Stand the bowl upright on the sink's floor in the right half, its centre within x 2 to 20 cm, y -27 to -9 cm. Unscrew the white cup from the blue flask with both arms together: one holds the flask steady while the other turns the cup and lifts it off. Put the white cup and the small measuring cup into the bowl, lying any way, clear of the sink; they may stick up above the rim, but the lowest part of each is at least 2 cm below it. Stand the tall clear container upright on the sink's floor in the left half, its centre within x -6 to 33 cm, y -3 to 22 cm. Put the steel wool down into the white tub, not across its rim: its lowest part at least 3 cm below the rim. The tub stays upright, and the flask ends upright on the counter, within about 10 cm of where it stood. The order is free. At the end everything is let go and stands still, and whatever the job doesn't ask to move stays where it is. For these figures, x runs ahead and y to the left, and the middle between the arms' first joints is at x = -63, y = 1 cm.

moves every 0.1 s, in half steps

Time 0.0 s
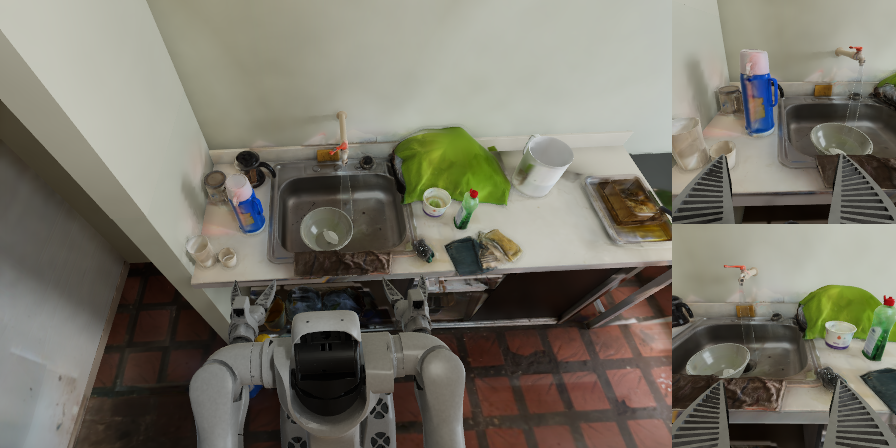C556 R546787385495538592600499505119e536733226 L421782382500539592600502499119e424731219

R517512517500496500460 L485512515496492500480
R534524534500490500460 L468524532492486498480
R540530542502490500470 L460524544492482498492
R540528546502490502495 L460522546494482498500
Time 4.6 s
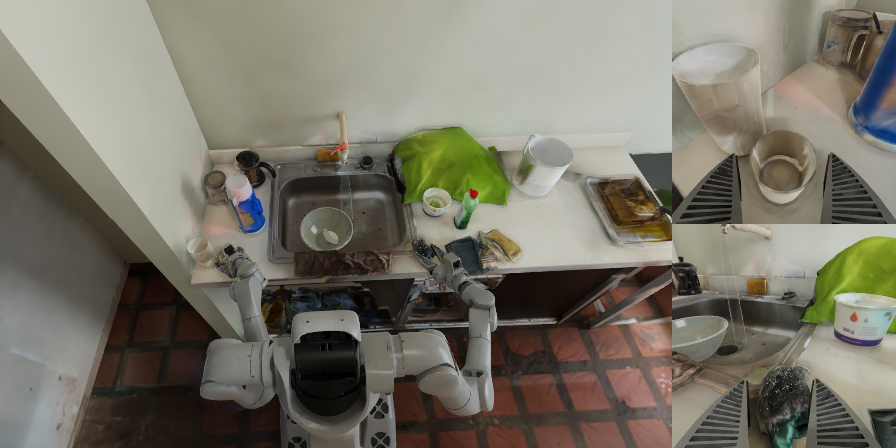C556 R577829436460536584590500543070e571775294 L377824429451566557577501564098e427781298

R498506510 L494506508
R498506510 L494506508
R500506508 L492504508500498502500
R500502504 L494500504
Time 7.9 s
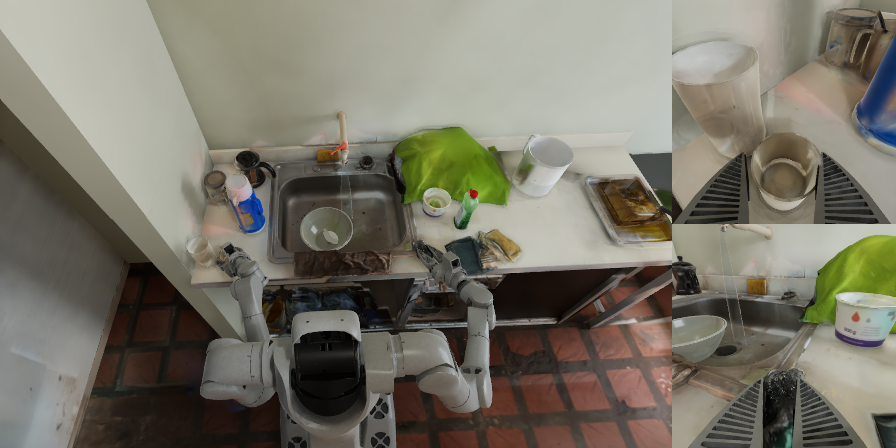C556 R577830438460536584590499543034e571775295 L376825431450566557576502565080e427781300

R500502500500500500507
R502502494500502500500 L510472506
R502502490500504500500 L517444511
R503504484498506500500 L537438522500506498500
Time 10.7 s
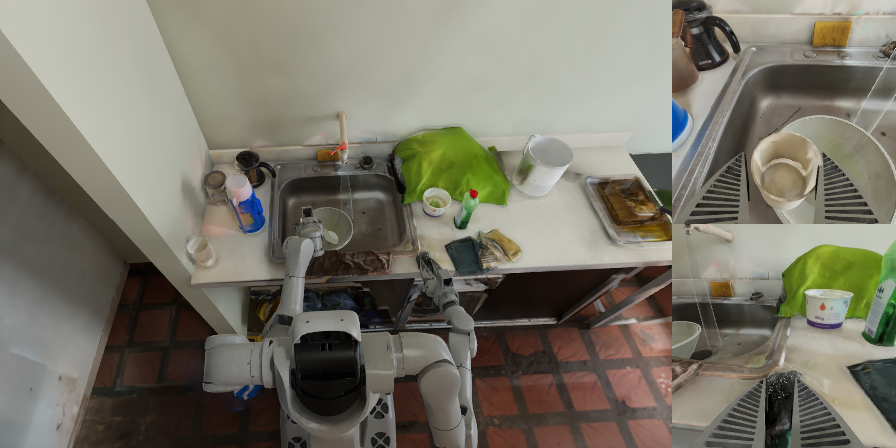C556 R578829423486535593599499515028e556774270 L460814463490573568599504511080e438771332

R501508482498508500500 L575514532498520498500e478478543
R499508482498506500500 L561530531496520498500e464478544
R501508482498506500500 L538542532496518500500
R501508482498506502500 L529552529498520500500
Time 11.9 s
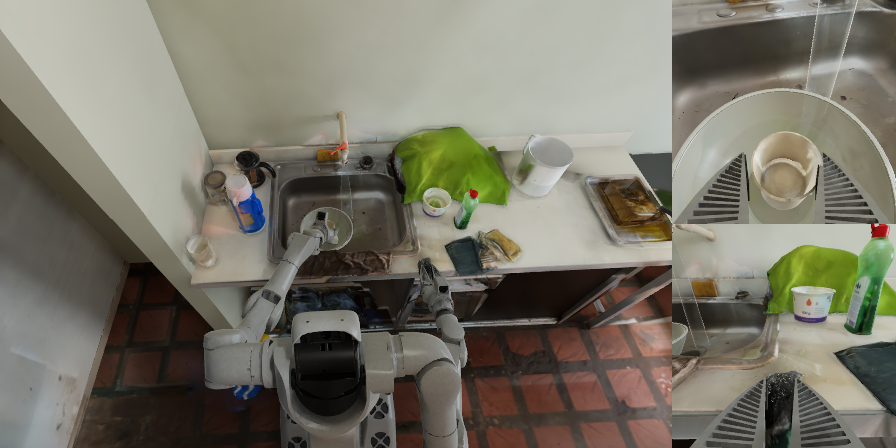C556 R578829417497535593600499504028e548772263 L478845475515576563597501476080e425758350

R500504494 L502544506
R500506496 L498522506
R500506496 L502518502500502500500
R500504496 L506520502
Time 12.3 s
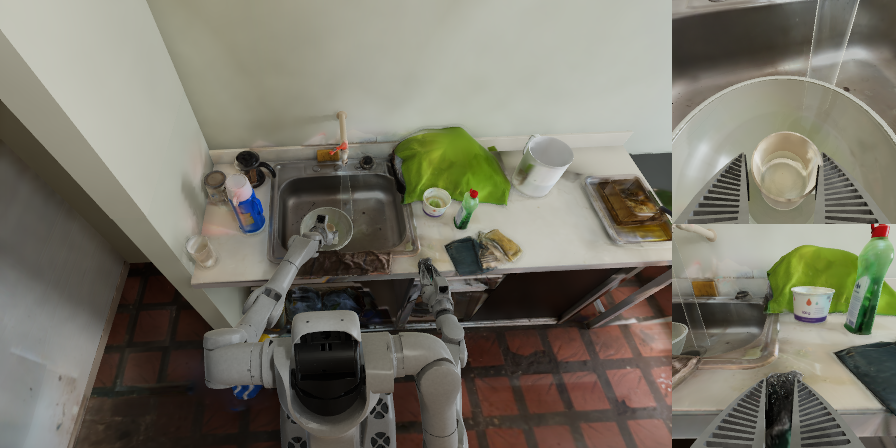C556 R578830417497536593600499504028e548772263 L478851476515577562597501474080e426756352

R500504496 L502522502
L504516502
L504512500
L506510500
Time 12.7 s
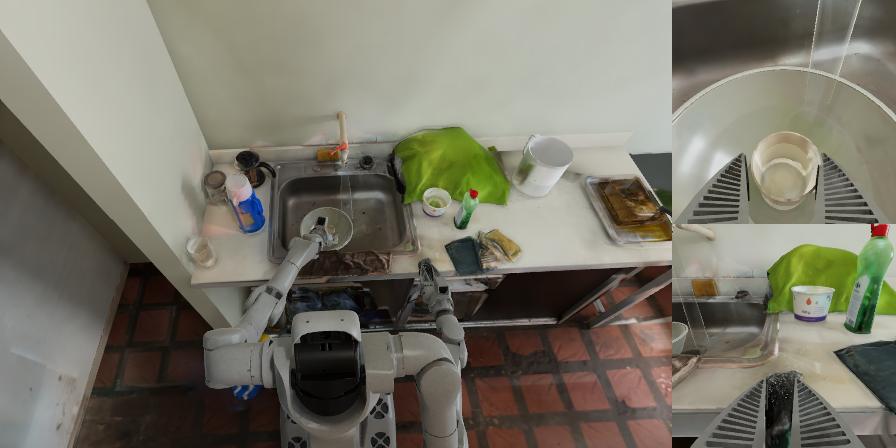C556 R578830416497536593600499504028e548772263 L478854476515577562597502474080e427755353

L504510500
L504510500
L504510500
L504508500
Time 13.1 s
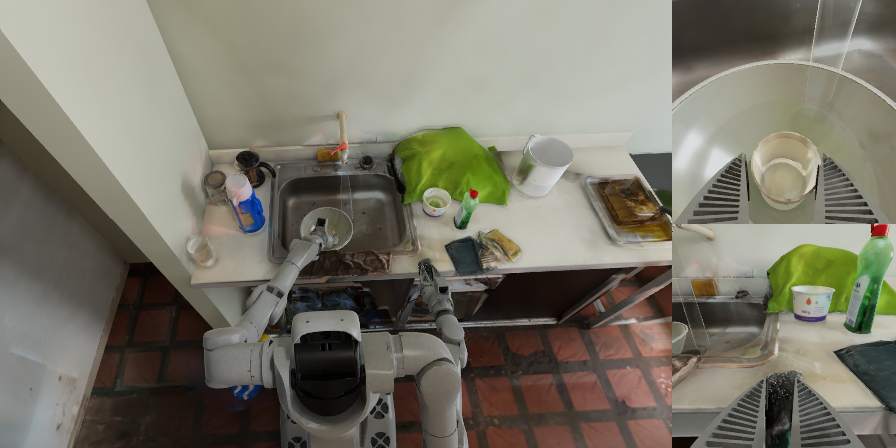C556 R578830416497536593600499503028e548772263 L478856476515577562597502474080e428754354

L504502500
L504498500
L504498500
L504500500
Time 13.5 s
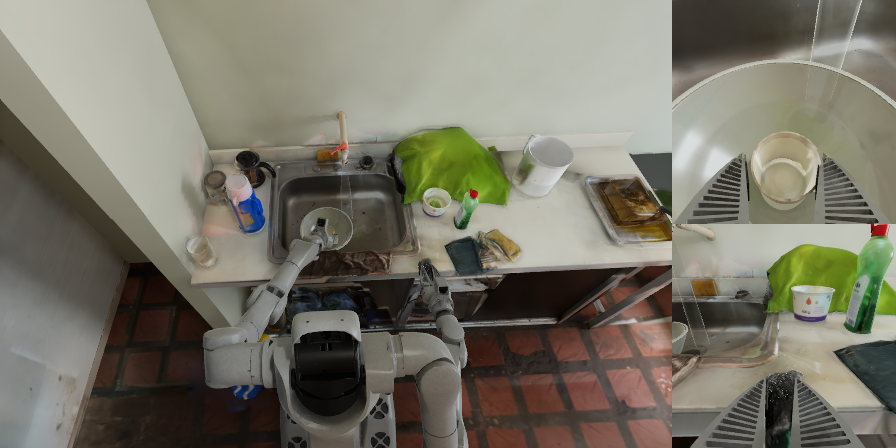C556 R578830416497536593600499503028e548772263 L478857476516577562597501474080e428754354

hold
hold
hold
hold
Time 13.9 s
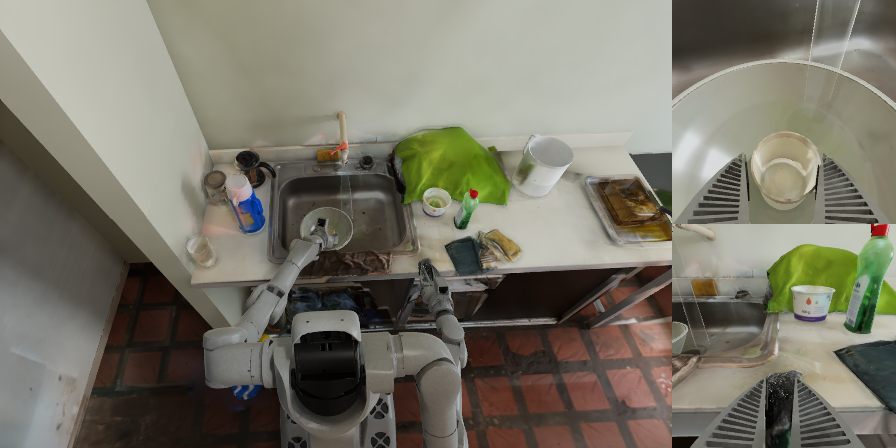C556 R579830416497536593600499503028e548772263 L478857476516577562597501474080e428754354

hold
hold
R500500500500500500539 L500500500498502500540
R500500500500500500539 L500500500498502500540
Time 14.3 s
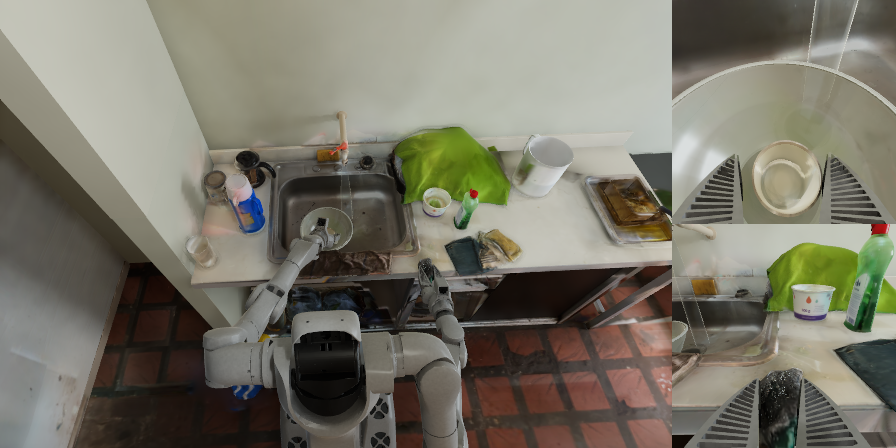C556 R578830416497536593600499503053e548772263 L479856476517577562596501473105e428754354

R500498502500500500522 L498500500500500500524
R500496502 L498502496
R500494502 L498504496
R500494504 L496504498
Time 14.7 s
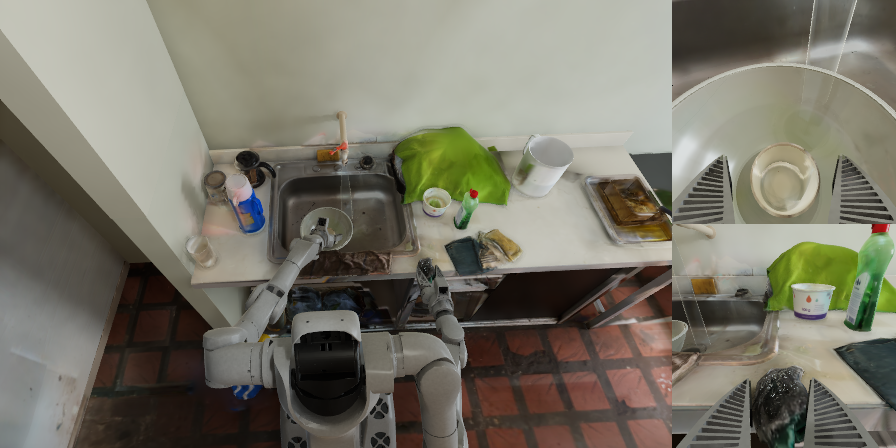C556 R578830416497537593600499503065e548772263 L479856476517577562596501473118e428754354

R500496502 L496504498
R502498498 L496474490
R500498496 L493446478502500500500
R500498494 L494440466504500498500
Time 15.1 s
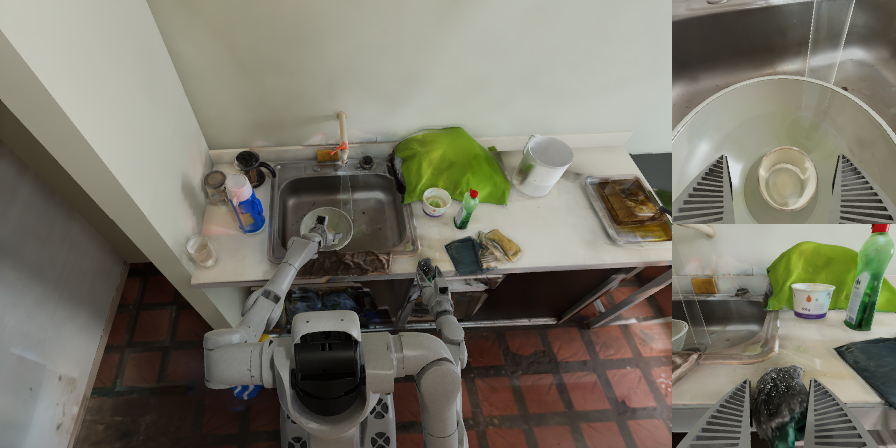C556 R578831415497537593600499503065e548772263 L478848474516575564596502473118e424759349

R502496494502500500500 L492446460
R502496494 L492446462502500498500
R502498492 L492442464
R502500490 L488444463504500498500
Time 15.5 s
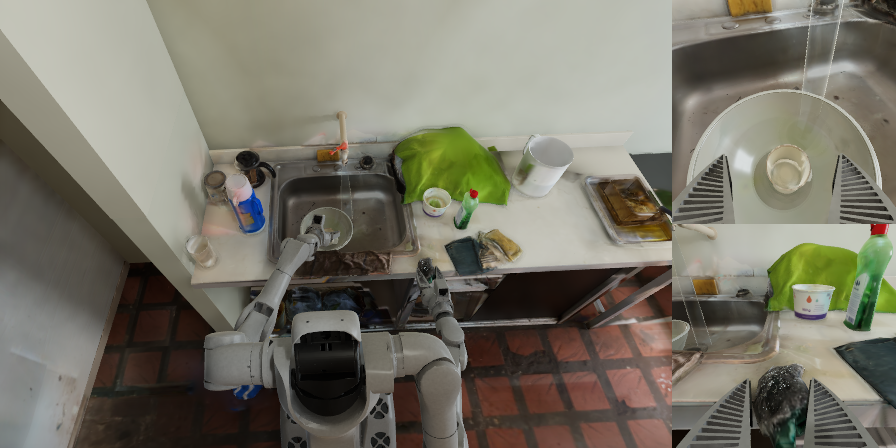C556 R578830414497536593600499504065e548771262 L476836468517574566596502473118e418765340

R502498492502500502500 L484444467506500496500
R504498492 L474448469506500496500
R504498492 L467450470506500498500
R504498492502502500500 L461452472506500498500
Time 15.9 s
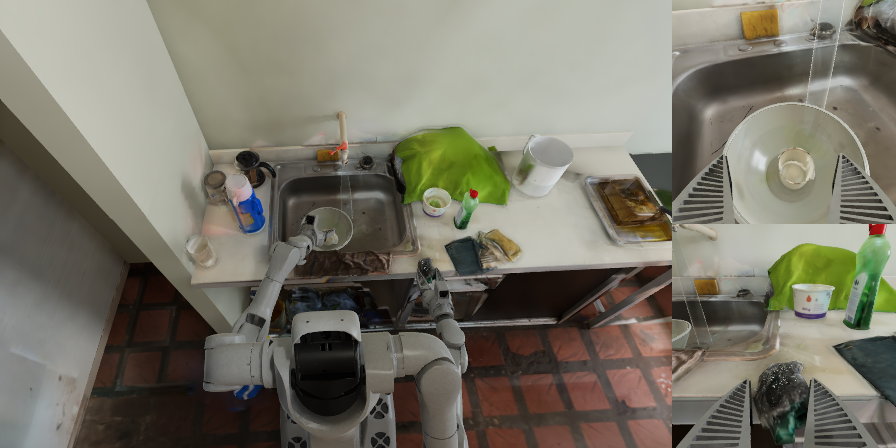C556 R578830413497536593600499504065e548771261 L470824463517570569596502474118e413769332

R504496492 L457454476508502496500
R504498492 L453458478508502496500
R502500492502500500500 L451460478508500498500
R502498492 L453460478508500498500
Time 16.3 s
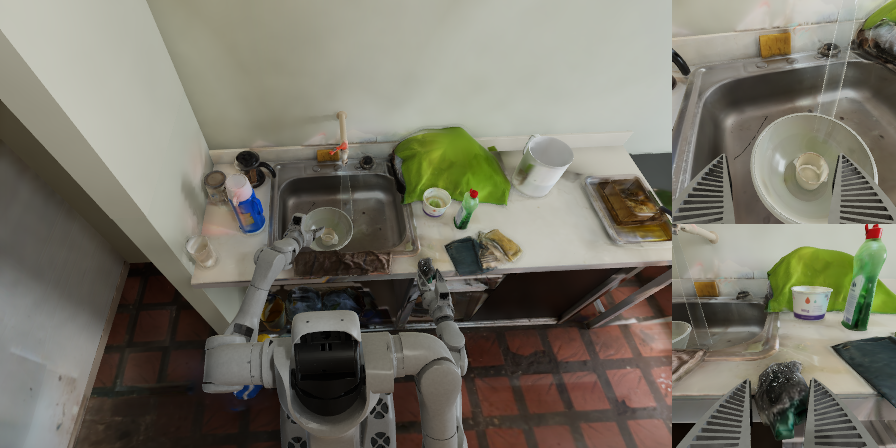C556 R578830412497534594600499503065e547770260 L459814460518565574597502474118e405770324

R502500492 L455460478508502496500
R504500492 L453458478510502496500
R504498492 L453458480510502496500
R504500492502500500500 L455458480508502496500e448484459
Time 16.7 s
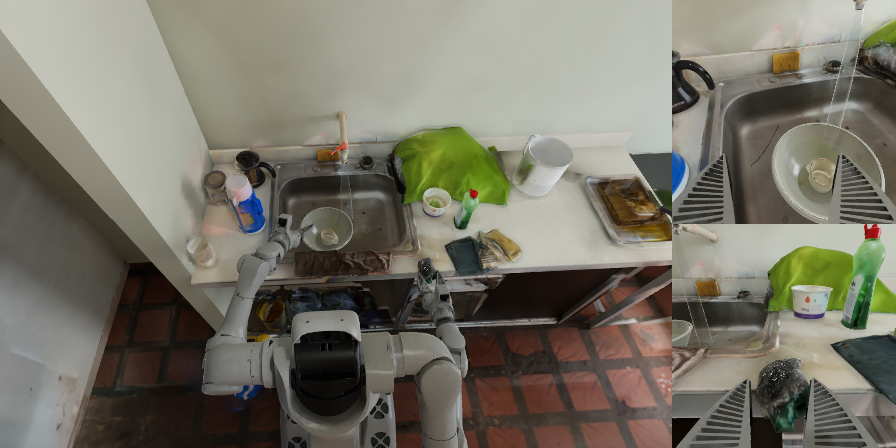C556 R578830410497534594600499503065e547770259 L449805456520559578596502474118e396769316

R504500492 L455458480508502496500e450482461
R504502492 L449454481510500498500
R504504494 L455456480510500498500
R504504498 L457458480510502496500
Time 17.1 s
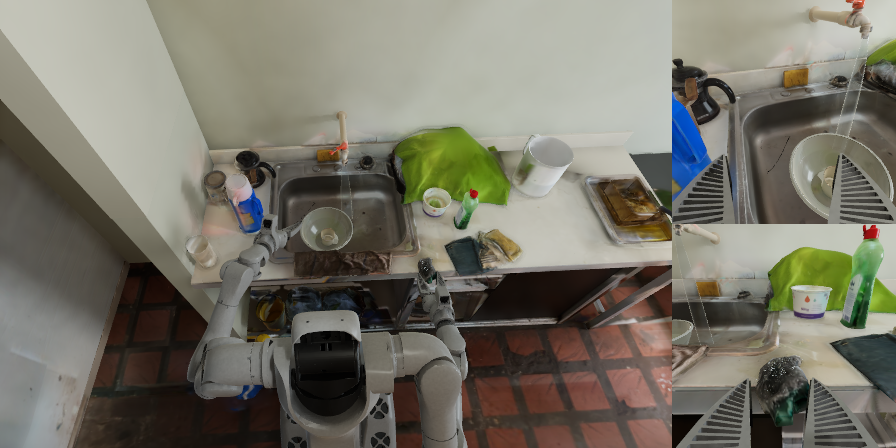C556 R579831409497534594600499503065e547770258 L438795453520553582597503475118e388766308

R502504498 L457458480510502496500
R502504500 L457458480508502496500
R502504502 L459458480508502496500
R502502504 L457456480510502496500
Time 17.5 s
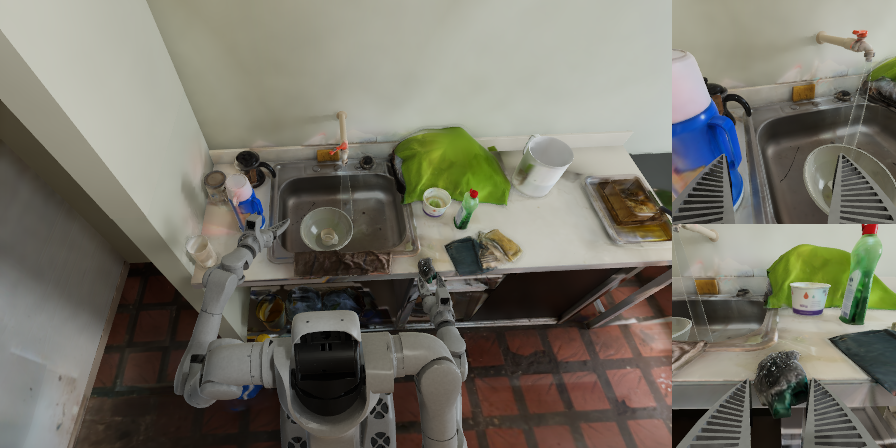C556 R579833409497534594600499503065e547770259 L427785450521546586597503475118e382763299

R500500504 L459458480510502496500
R500502504 L459460480508502496500
R498502504 L459460480508502496500
R498502506 L457460484510502496500
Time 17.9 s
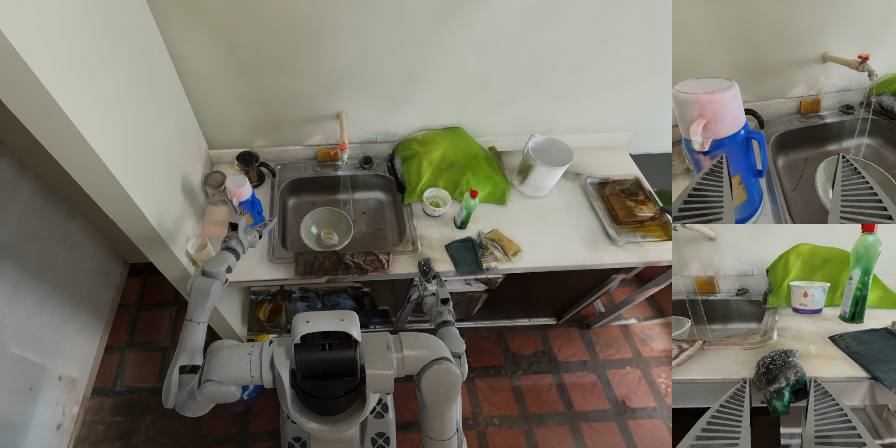C556 R580834409497534594600499503065e547770259 L417775447522540589597503475118e378759291

R498502506 L455462486510502496500
R498502504 L450466492508502498500
R498502504 L446470497506502498500
R498502504 L444474501506500496500
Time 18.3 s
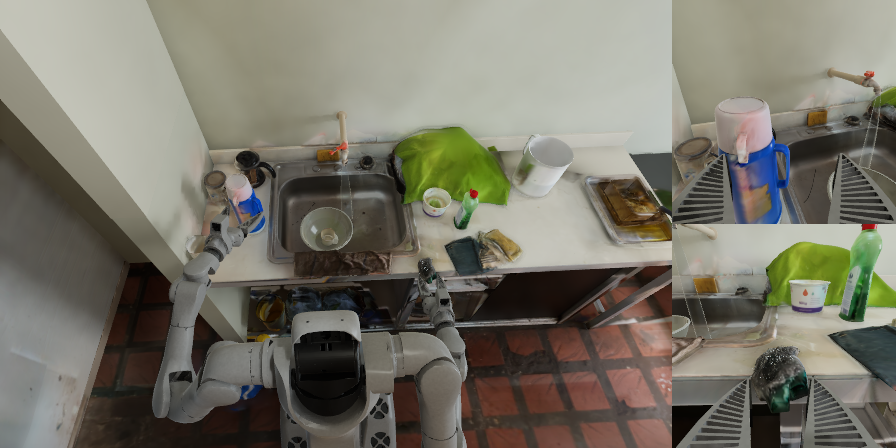C556 R580835409498534594600499503065e547770260 L405768446523534591597504475118e375756285

R496502506 L442476505508500496500
R496500506 L468486502
R498498504 L470490509
R500496504 L465488514504502498500
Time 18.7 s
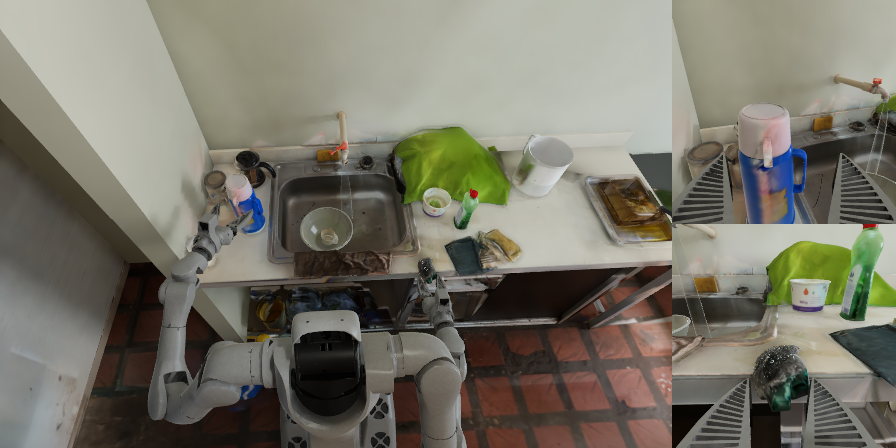C556 R579835409497534594600499503065e546771260 L397765447524531592597503474118e374754284

R498496504 L461480518506500498500
R498496504 L477486511
R498496504 L493492516
L499498522
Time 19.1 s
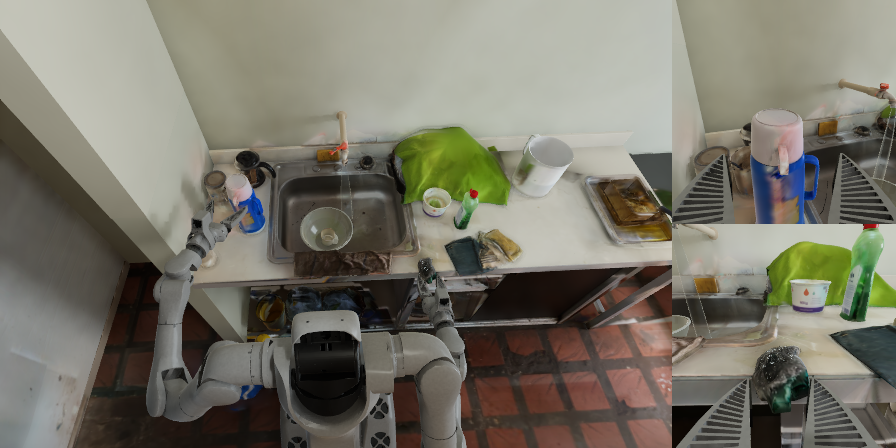C556 R579835409497534594600499503065e546771260 L393764450523529593597503475118e373753286

L501498524
L499494520
L499494516
L499496514
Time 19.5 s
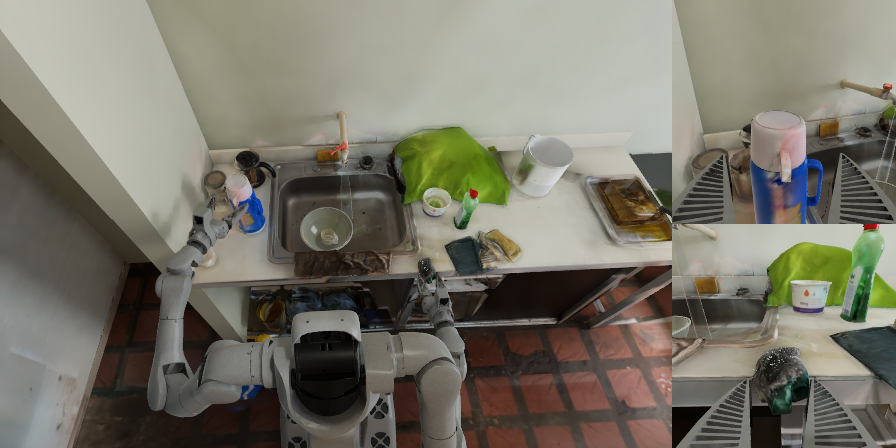C556 R579835409497534594600499503065e546771260 L393765454524529593597503475118e373753289

L499496514
L499496514504500500500
L499496514
L502496508
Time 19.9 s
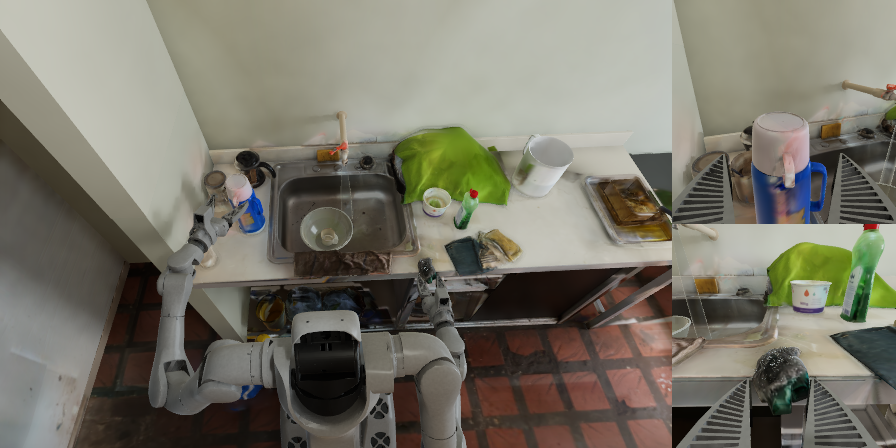C556 R579835409497534594600499503065e546771260 L393765456523528593597503475118e373754291

L502496504
L502496500
L502496500
L504496500
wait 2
R500500500502500500495
R500500500502500500495
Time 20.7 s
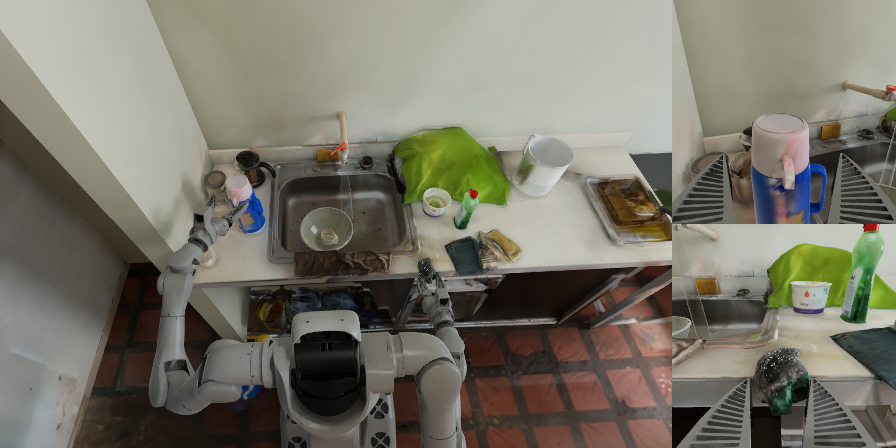C556 R579835409497533594600499503062e546771260 L393765456523528593597503475118e373754291

R502502500500500500493
R500500500500500500493
R500500500500500500493
R502502498500500500493
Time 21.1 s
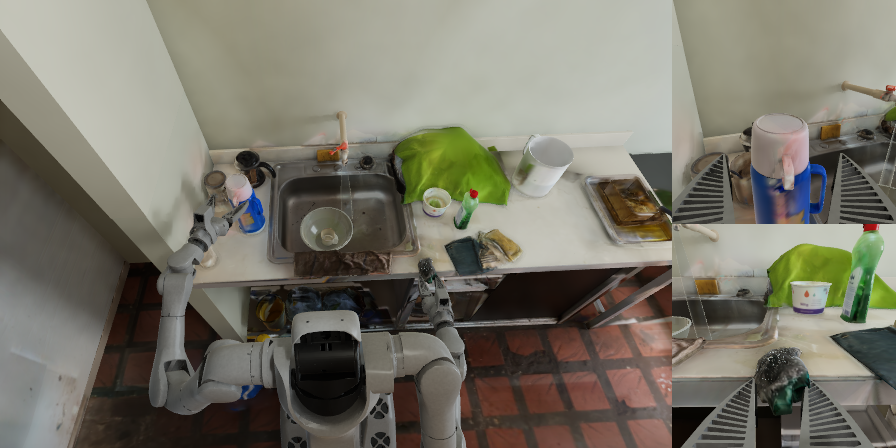C556 R579835409497533594600499503051e546771260 L393764456523528593597503475118e373754291

R502502500500500500493
R500500500500500500493
R500500500500500500493
R502500500500500500495
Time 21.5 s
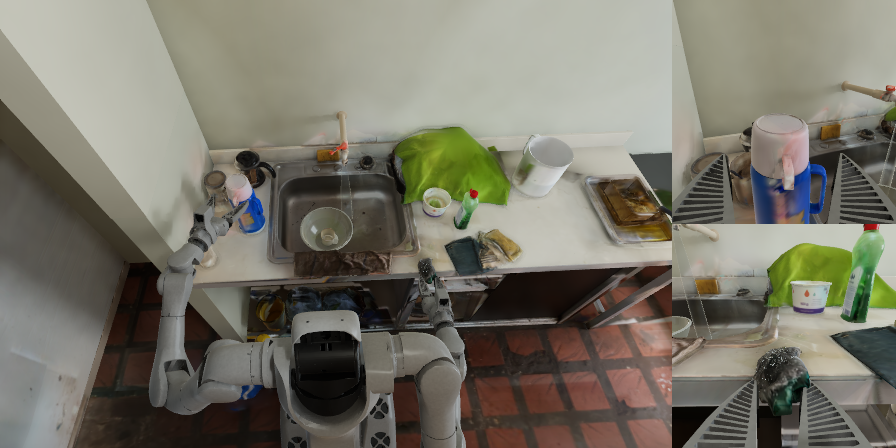C556 R579835409497533594600499503048e546771260 L393764456523528593597503475118e373754291

R502500500500500500495
R500476498500500500507
R500452498
R504434508
